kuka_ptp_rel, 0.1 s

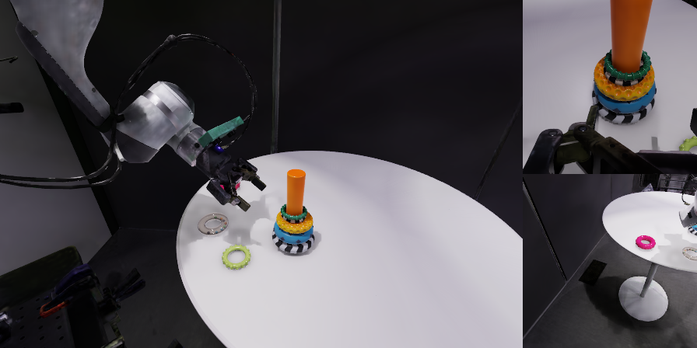R joints 5 18 4 -131 -81 125 -37, 559 -79 110, 31 -76 -56, -93 -38 0, 88. Camera 252 -417 428, 60 64 -48, 72 -69 -2

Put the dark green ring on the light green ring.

PTP_REL {A1 -0.25, A2 -0.03, A3 -0.20, A4 0.24, A5 -0.07, A6 0.29, A7 -0.13}
